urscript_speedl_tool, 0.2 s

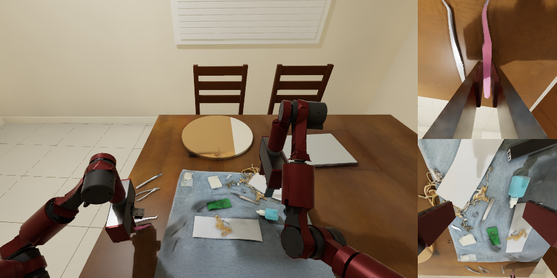R 193 550 456, -1 100 1, -3 1 -100, 92. L -257 621 332, -1 100 -1, 19 -1 -98, 9. Base. Camera 662, -1 61 79, 100 1 0

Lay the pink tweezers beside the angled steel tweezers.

speedl(in_tool([0.000, 0.000, 0.000, 0.00, 0.00, 0.00]), a=5) # right
rq_move(1) # right
speedl(in_tool([0.006, -0.002, 0.039, 0.01, 0.04, 0.03]), a=5) # left
rq_move(255) # left
set_base([0.000, 0.000, 0.00])
